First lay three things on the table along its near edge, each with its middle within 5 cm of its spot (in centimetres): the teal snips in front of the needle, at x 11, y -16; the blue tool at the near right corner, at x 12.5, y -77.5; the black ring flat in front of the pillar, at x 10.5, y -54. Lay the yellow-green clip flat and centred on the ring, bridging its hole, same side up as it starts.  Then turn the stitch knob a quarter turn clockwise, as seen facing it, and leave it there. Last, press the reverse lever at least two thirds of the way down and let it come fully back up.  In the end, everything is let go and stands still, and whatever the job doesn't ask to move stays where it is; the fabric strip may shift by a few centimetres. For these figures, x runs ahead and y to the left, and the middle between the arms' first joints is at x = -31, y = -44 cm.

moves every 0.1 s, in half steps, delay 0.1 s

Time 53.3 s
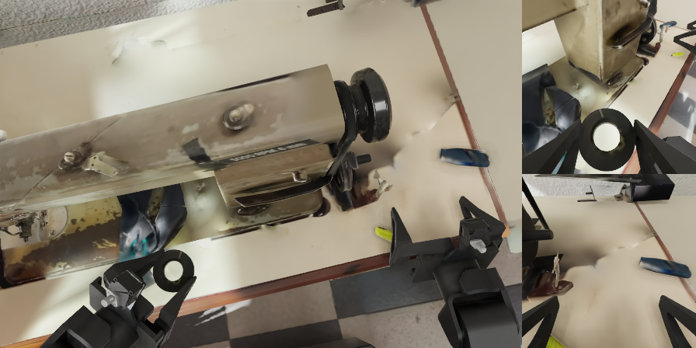C576 R562663277487539591599497515099e592657160 L479652255557549566577496436053e431649152

L556500516501500504490
L576498520
L563490513504506499490
L553498512
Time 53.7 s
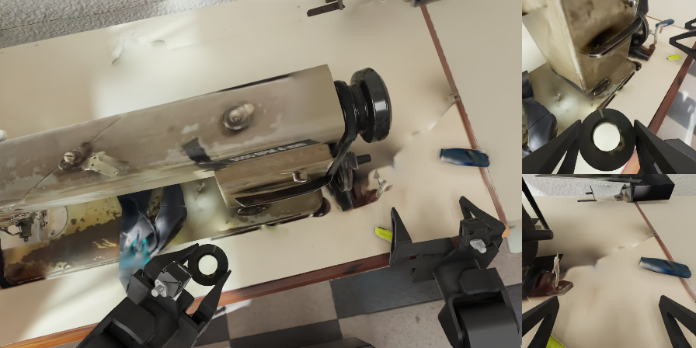C576 R562663277487539591599497515099e592657160 L490653257557550566577497436053e438652156

L552508518499500504490
L571510521
L563500513
L552506514500504498490
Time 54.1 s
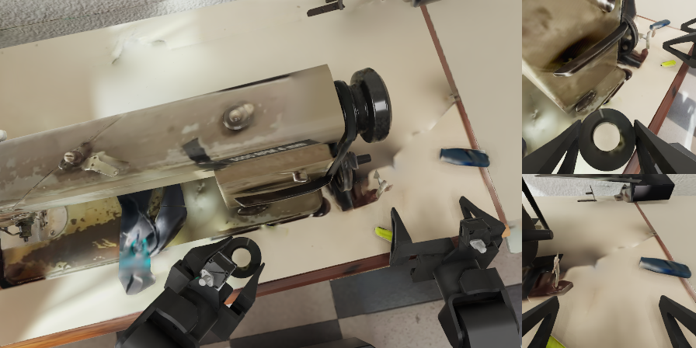C576 R562663277487539591599497515099e592657160 L501655260556551565576498436053e446654160

L551516520499502504490
L565522522
L559506513
L549514511498504500490
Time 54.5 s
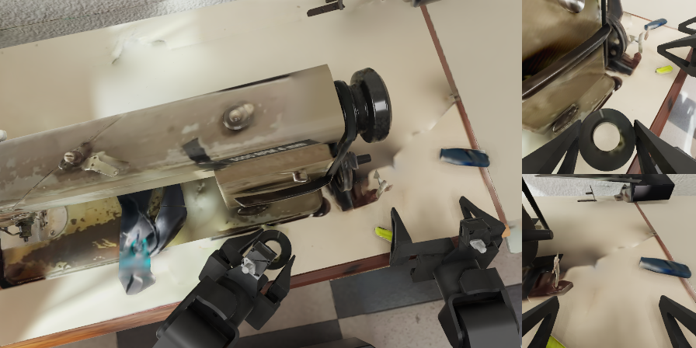C576 R562663277487539591599497515099e592657160 L512658262556552564576499435053e452656164

L540524517
L543528518
L549520511498504500490
L529510509
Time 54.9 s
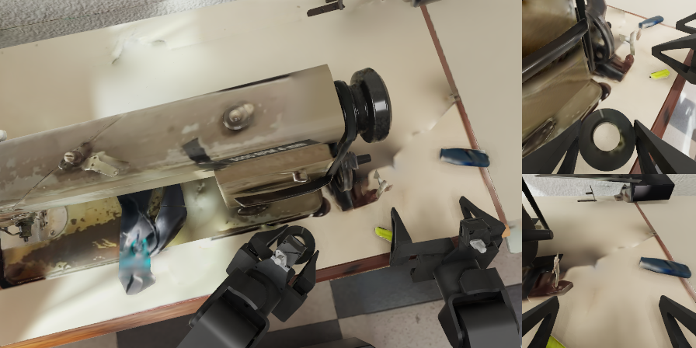C576 R562663277487539591599497515099e592657160 L519664264556554563575499434053e457656166

L510512510
L507516507
L509520504e490496508
L509516504e490496510
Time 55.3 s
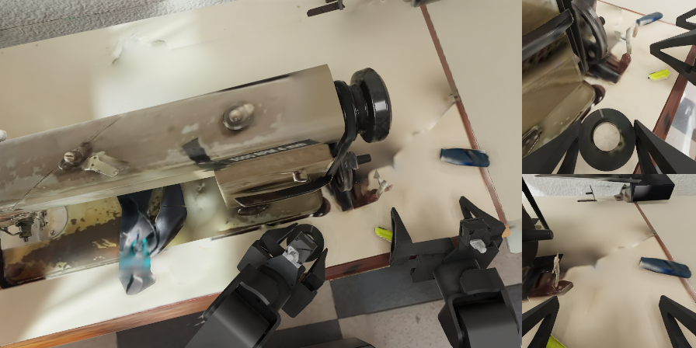C576 R562663277487539591599497515099e592657160 L521667266556553564576499435053e458656167

L508514503
L499514506
L499512504
L497510504
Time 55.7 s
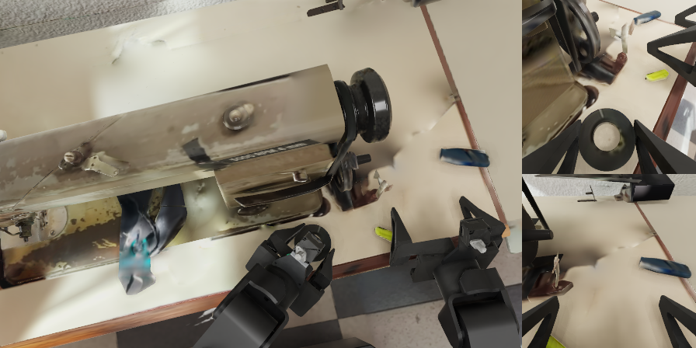C576 R562663277487539591599497515099e592657160 L523669266557553563575498434053e458656168

L495510503
L495508503
L495504503
L495502503
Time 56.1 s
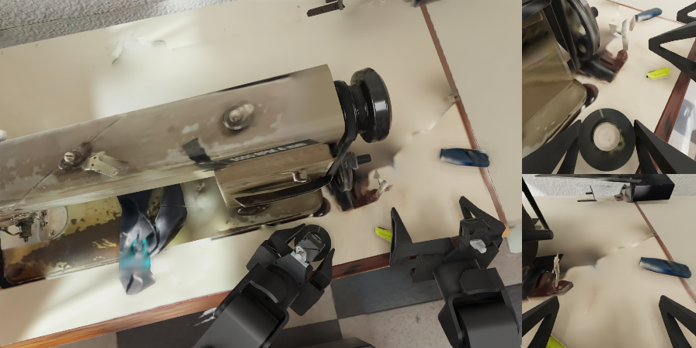C576 R562663277487539591599497515099e592657160 L523670266557553563575498434053e458656168

L495500503
L495502503
L495502503
L495500503
L495500503
L496500501
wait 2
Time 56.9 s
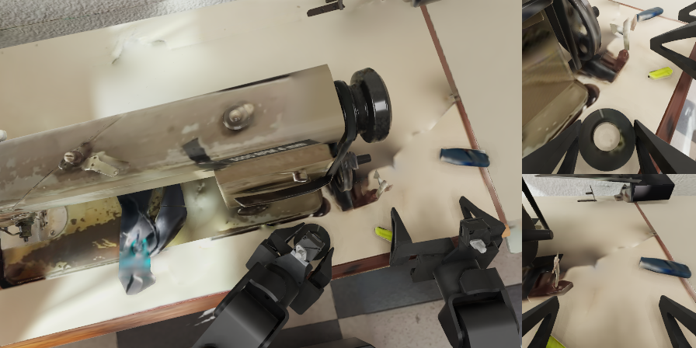C576 R562663277487539591599497515099e592657160 L523670266556553563575499434053e458656169

hold
hold
L500498500500500500518
L500496500500500500518
L496474499502500502516
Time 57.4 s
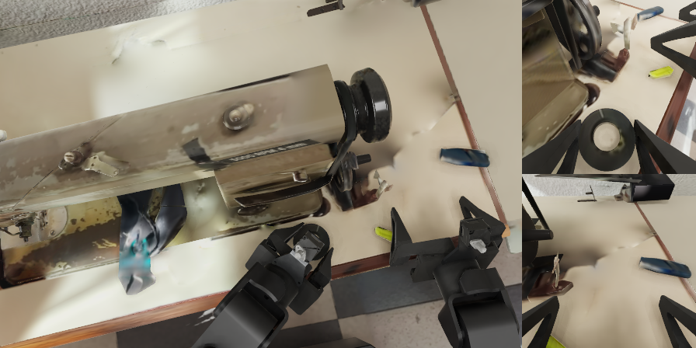C576 R562663277487539591599497515099e592657160 L522670266556553563575499434066e458656169

L490452498504498503500
L463428493515494509500
L433422486522490514500
L418446479523488520500
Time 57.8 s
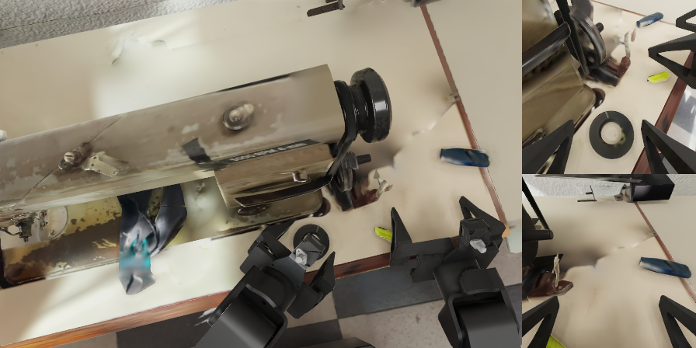C576 R562663277487539591599497515099e592657160 L516659266550553568576510436068e455655167

L419470477519488520500
L437488476512490514500
L434490482513488517500
L430488483515488519500
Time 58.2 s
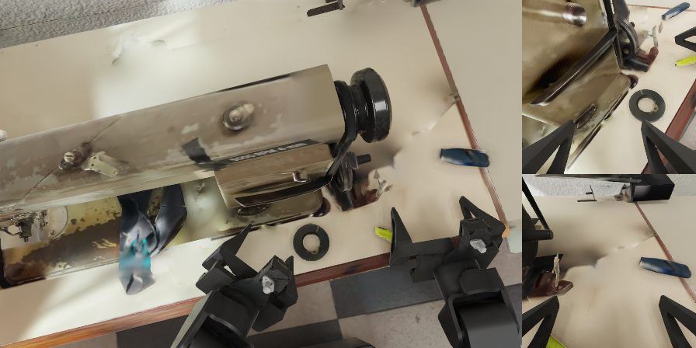C576 R562663277487539591599497515099e592657160 L502655263536551578578529445068e446654161

L435492480509490518500
L432496482509490520500
L430492485510488522500
L436496484507490518500
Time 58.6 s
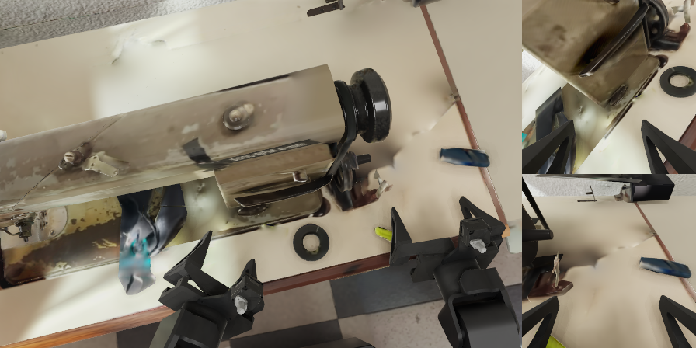C576 R562663277487539591599497515099e592657160 L488654261522549584576546454068e439653156

L434498484507490519500
L428498485506488523500
L436498482505488519500
L434496484502488521500
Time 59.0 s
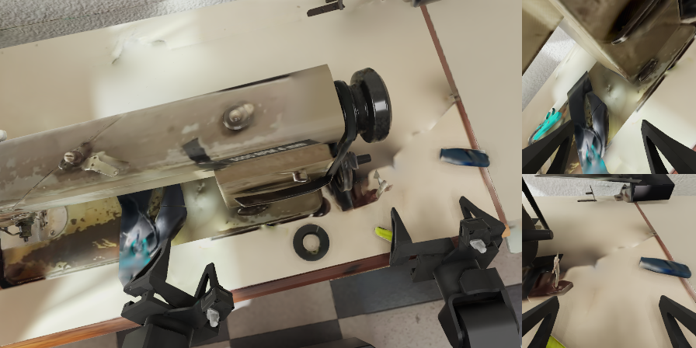C576 R562663277487539591599497515099e592657160 L474653259508547588571559462068e432650151

L432498484502488523500
L435496486502490521500
L438502485501490518500
L444500486500490520500
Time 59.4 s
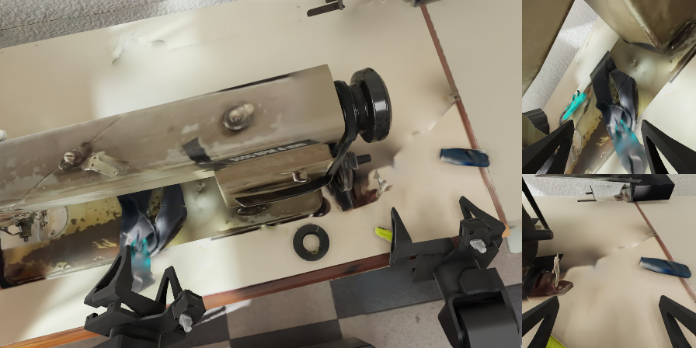C576 R562663277487539591599497515099e592657160 L462652257494545589563571469068e427647148

L446502484499490518500
L459500489497492514500
L467500490498494510500
L473498491499496508500
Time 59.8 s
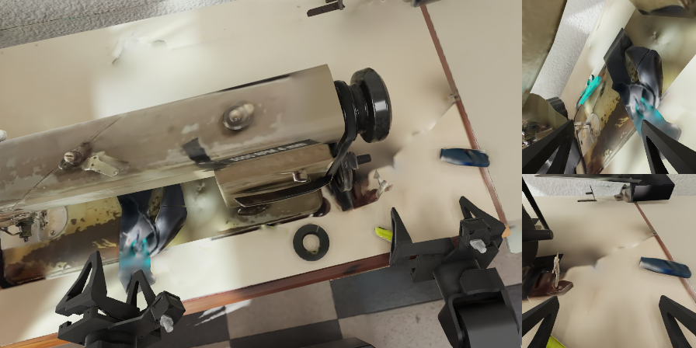C576 R562663277487539591599497515099e592657160 L454652256484544588557577471068e423645146

L473500491499496508500
L477500492499496506500
L481502491499496504500
L481504491497496504500
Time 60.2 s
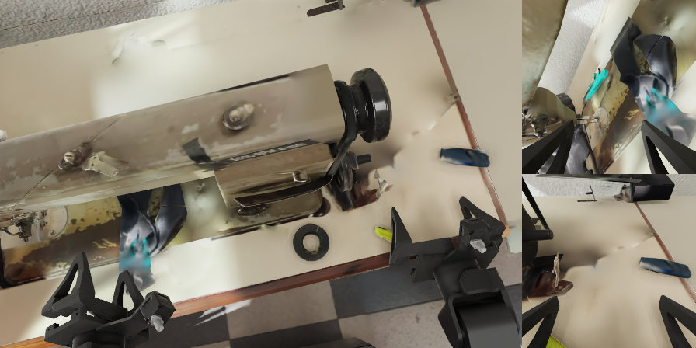C576 R562663277487539591599497515099e592657160 L450651256481543588553580472068e421643146

L481504491497496506500
L483502493499496506500
L489502494
L495504493
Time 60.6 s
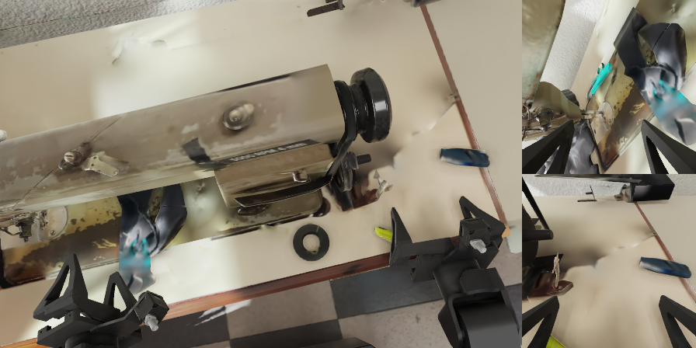C576 R562663277487539591599497515099e592657160 L447651255477543588551582473068e420643145

L495504493
L495504493
L495504493
L497504493
L499502496
hold
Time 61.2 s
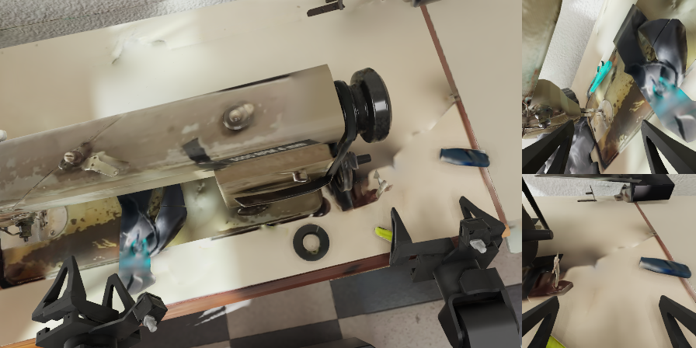C576 R562663277487539591599497515099e592657160 L447651255477543587551582473068e420643145

hold
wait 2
L509496497506502513460
L515490495511504528460
L530494493511508530470
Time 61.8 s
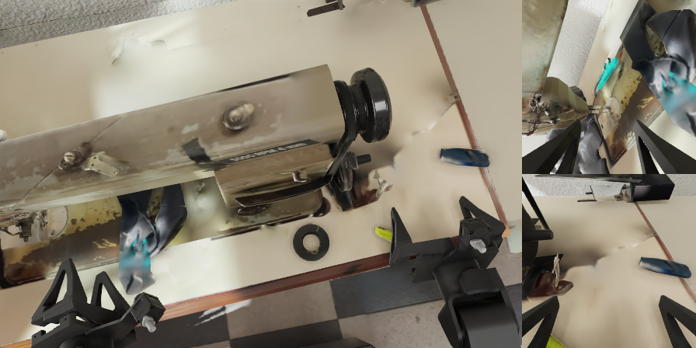C576 R562663277487539591599497515099e592657160 L445649254471536589542588478034e420643145

L536496494509508530490
L525498509506508532500
L520500522506508534500
L504514547498504524500
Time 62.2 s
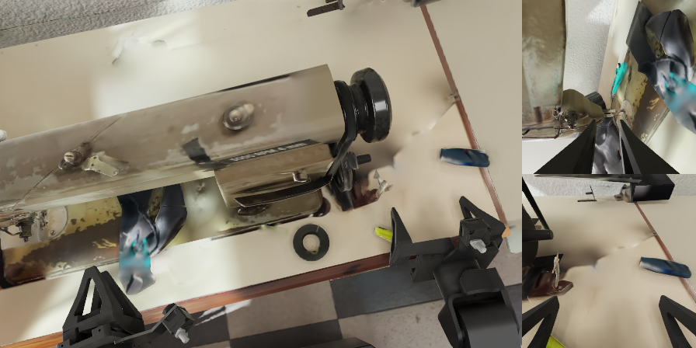C576 R562663277487539591599497515099e592657160 L450648254468523592518597482024e420643147

L487520571491502515500
L482520578492502511500
L480526574489502504500
L483534570486502499500
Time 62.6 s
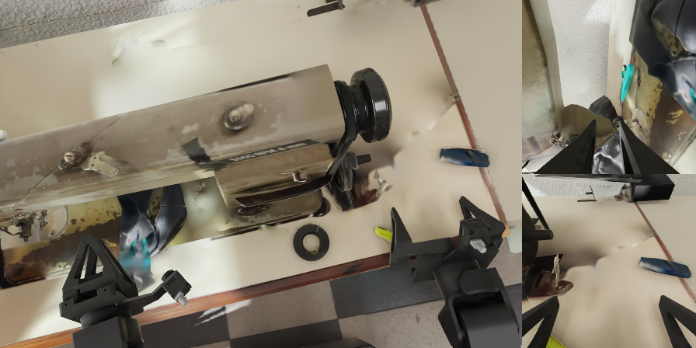C576 R562663277487539591599497515099e592657160 L446651267468526591509597476024e419641157

L481528572488502500500
L479528573488502498500
L479530573488502498500
L486524554490500498500
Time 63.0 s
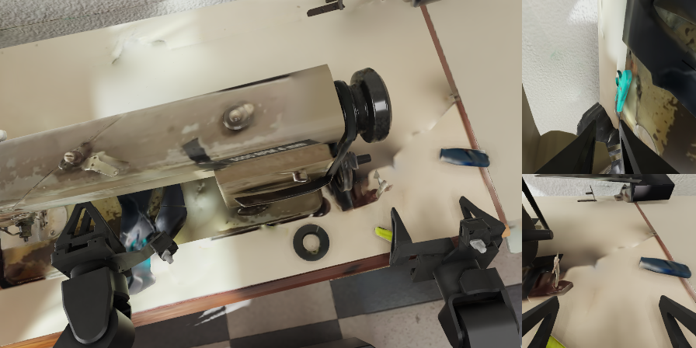C576 R562663277487539591599497515099e592657160 L440656280469533589508594468024e418639167

L489524549490502498500
L493524548490504498500
L489522549492500499500
L497514538494502497500
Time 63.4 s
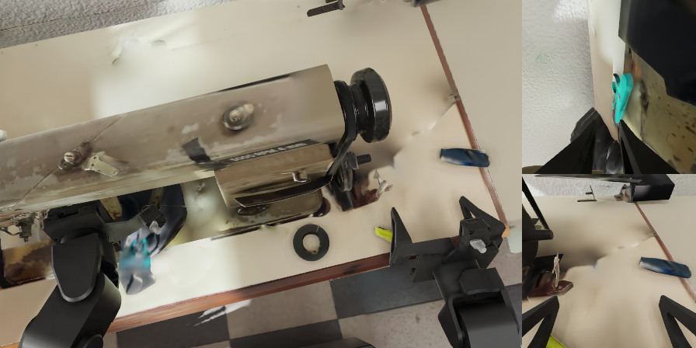C576 R562663277487539591599497515099e592657160 L435659288470538587508592463024e418636174

L504516531492502497500
L505514529494502497500
L507508530
L508508524496502497500
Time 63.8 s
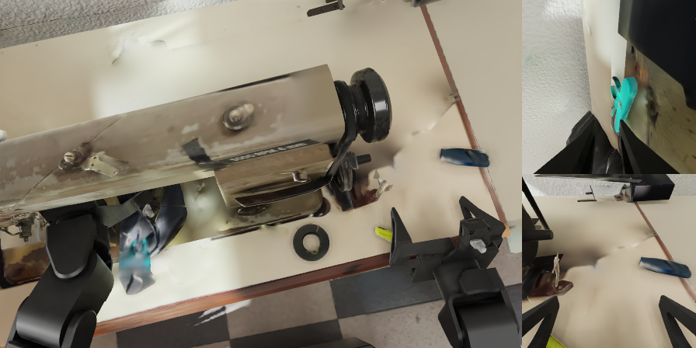C576 R562663277487539591599497515099e592657160 L434661292471541586509591460024e419635178

L509510520
L508506522
L508506522496502497500
L510504522
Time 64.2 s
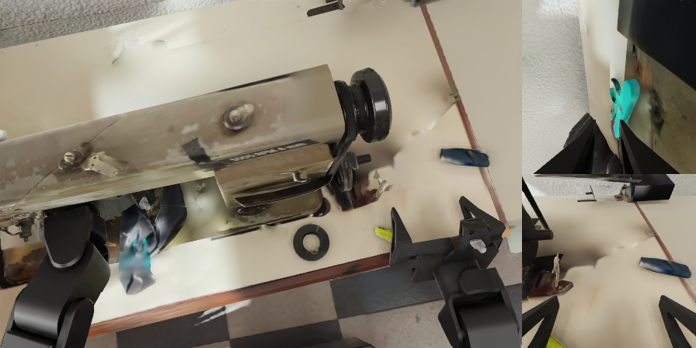C576 R562663277487539591599497515099e592657160 L432663294471543585509590458024e419634180

L513500519
L514502511
L515502509
L515502509
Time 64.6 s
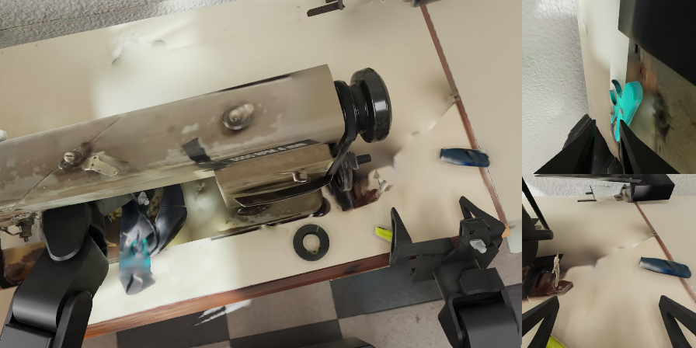C576 R562663277487539591599497515099e592657160 L432663295471544585509590457024e419634182

L515500509
L515500509
L513498506
L507498505
hold
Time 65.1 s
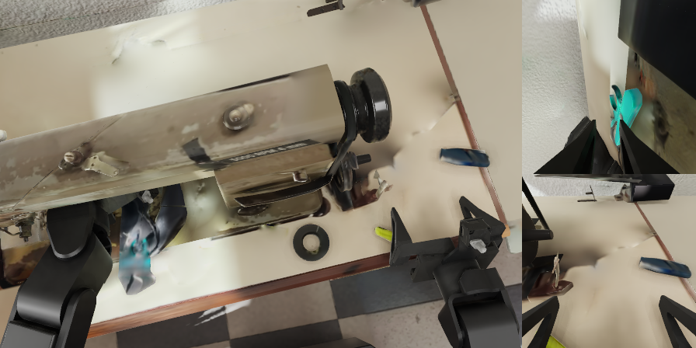C576 R562663277487539591599497515099e592657160 L434663296472544585510590457024e420634183

hold
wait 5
L501502518
L500504535500502502500
L499502528
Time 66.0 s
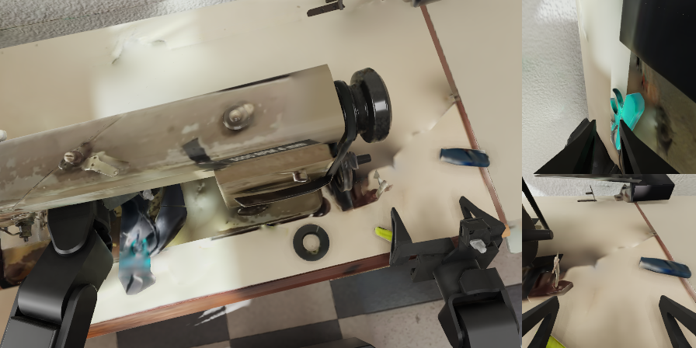C576 R562663277487539591599497515099e592657160 L435664299474544586510590457024e421633185

L494504523
L492508523
L493506525
L497508514
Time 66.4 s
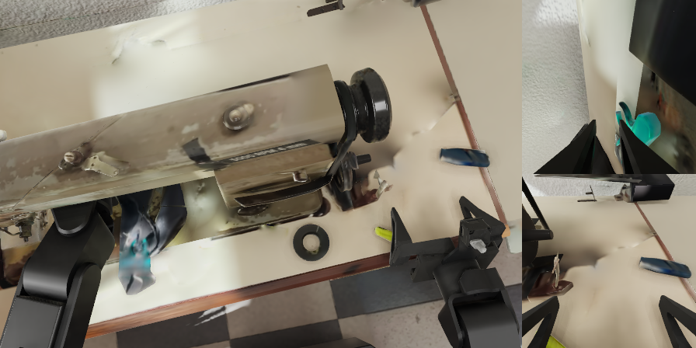C576 R562663277487539591599497515099e592657160 L434664304473544586510590457024e423632189

L496516499
L495522493
L497522493
L499518494
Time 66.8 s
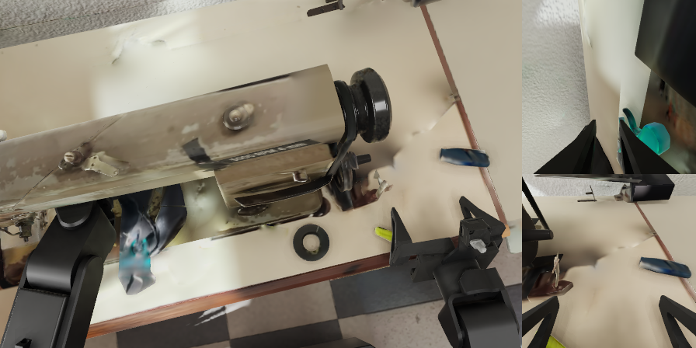C576 R562663277487539591599497515099e592657160 L434665305473543586510590458024e424631191

L499518494
L499518496
L497518493
L499514494
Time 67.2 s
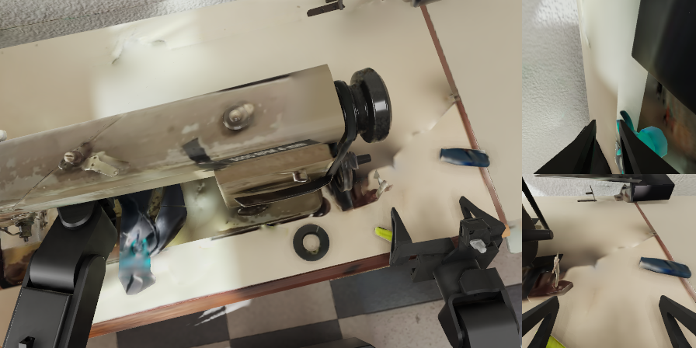C576 R562663277487539591599497515099e592657160 L434666306473543586510590458024e424631191

L499510494
L499510494
L499510494
L499510494
L499510494
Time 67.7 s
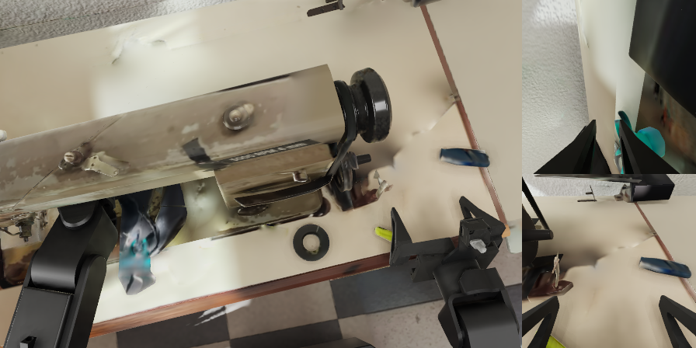C576 R562663277487539591599497515099e592657160 L434666306473543586509590458024e424631191

L499508494
L499508494
L499508496
L499508496
L499508496
L499506496
L499506496
L501508496
L499510496
L496512479498506500500
L495512462498512500500
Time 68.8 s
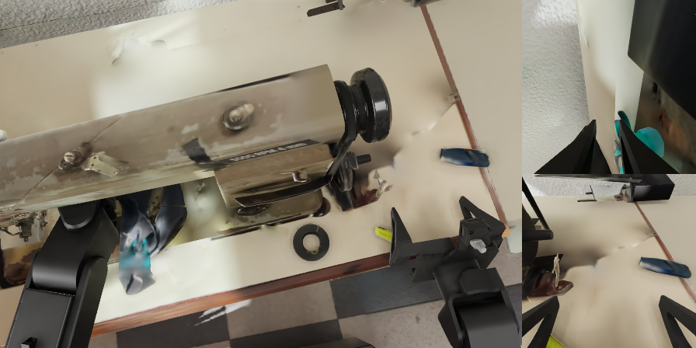C576 R562663277487539591599497515099e592657160 L435667305474542587509591459023e423632189

L497514440496518501500
L493514428495520503500
L507514426486516501500
L527516432474510497500
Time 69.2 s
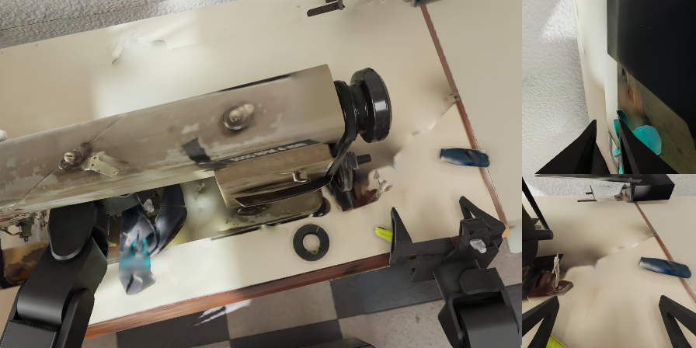C576 R562663277487539591599497515099e592657160 L436667294485544588504589456022e418632181

L540516436476506498500
L540516434482504499500
L529516430486502497500
L512516425488502498500
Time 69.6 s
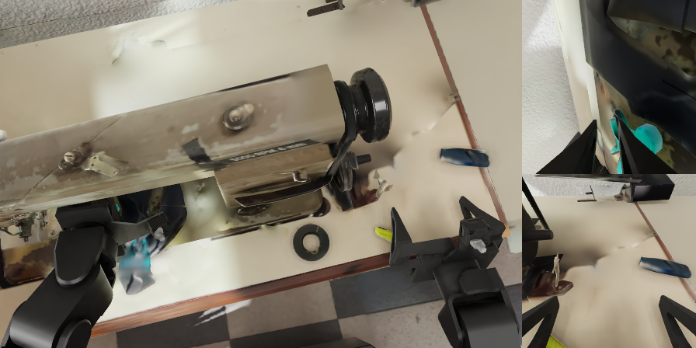C576 R562663277487539591599497515099e592657160 L444667283487554583504584446022e414632174

L486516422492502499500
L469516423
L457516425
L450516428495498503500
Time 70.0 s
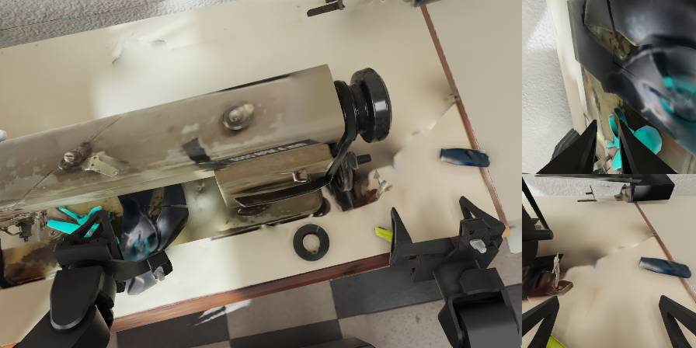C576 R562663277487539591599497515099e592657160 L442667271490555583505583445022e410632164

L458518427495498505500
L471518424493498505500
L497518426493498503500
L513518431494500501500
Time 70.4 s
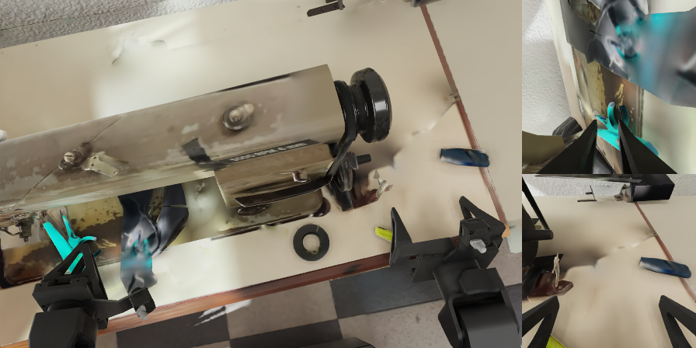C576 R562663277487539591599497515099e592657160 L438667259487554583504584446021e406630153

L514518456494502499500
L506498477494502499500
L498478487494502501500
L497454491
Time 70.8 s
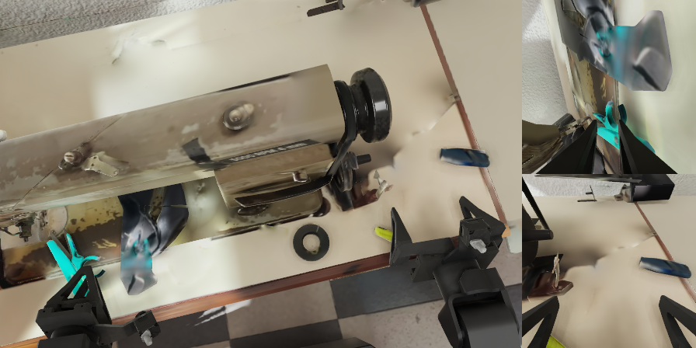C576 R562663277487539591599497515099e592657160 L440667252489558581504582442022e405629149

L493428503
L496432513508500501500
L492448519510500502500
L492466519508500501500
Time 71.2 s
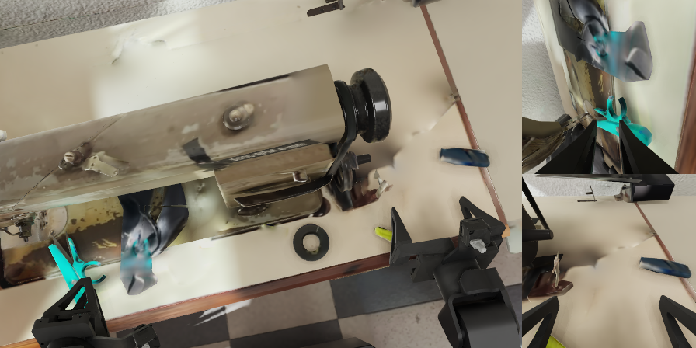C576 R562663277487539591599497515099e592657160 L441664250489561579504579439023e403627148

L491468517508500499500
L491470517508500501500
L489470516508498501500
L494476513506500501500
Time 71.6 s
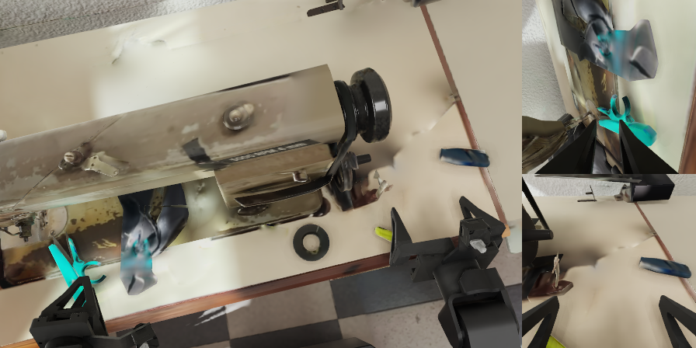C576 R562663277487539591599497515099e592657160 L440662251488560580503580440023e403627149

L499486506
L498494502
hold
hold
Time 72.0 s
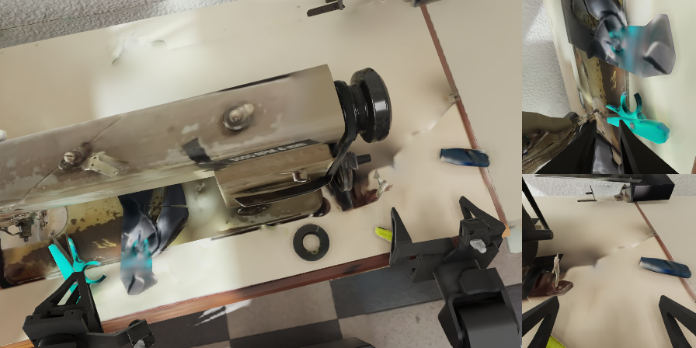C576 R562663277487539591599497515099e592657160 L440660251488558580503581441023e402626149

hold
L491506506
L480516511
L467524512
L461532511
L472524507
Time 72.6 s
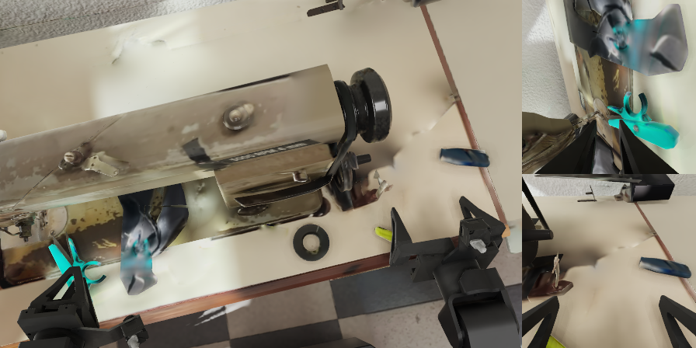C576 R562663277487539591599497515099e592657160 L437662254490557581504582443023e402625149

L477520506
L479518506
L477518506
L481518503
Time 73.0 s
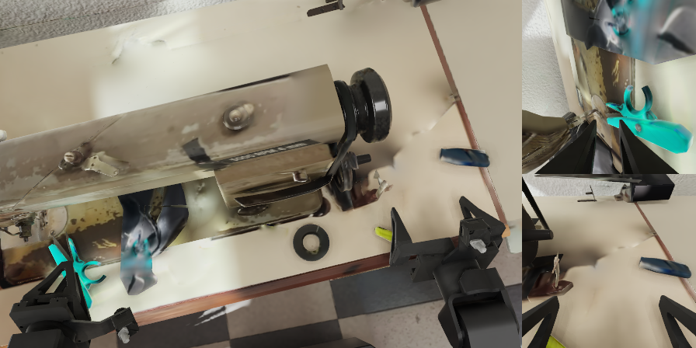C576 R562663277487539591599497515099e592657160 L434664255489557581504582443023e401625150

L488518500
L492522497
L495522495
L499526494
